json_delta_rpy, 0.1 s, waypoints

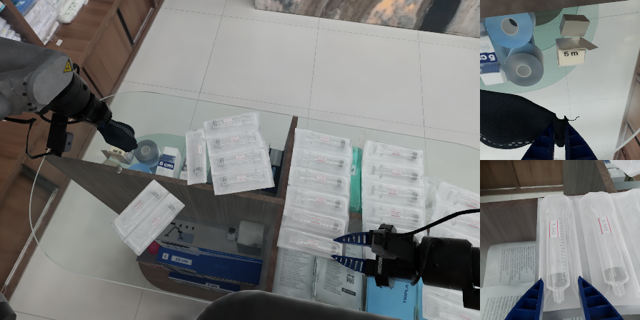R 280 -171 12, 7 81 -58, 100 -9 0, 29. L 481 446 27, 16 4 -99, 8 99 6, 8. Camera 130 20 730, 41 7 -91, 18 -98 0

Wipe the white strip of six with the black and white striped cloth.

{"right": {"position": {"x": 0.0, "y": -0.3, "z": 0.5}, "rotation": {"roll": 0.0, "pitch": 0.1, "yaw": 0.0}, "grip": 0.00}, "left": {"position": {"x": 4.8, "y": 2.6, "z": -3.0}, "rotation": {"roll": -0.3, "pitch": -0.7, "yaw": -0.2}, "grip": 0.00}}
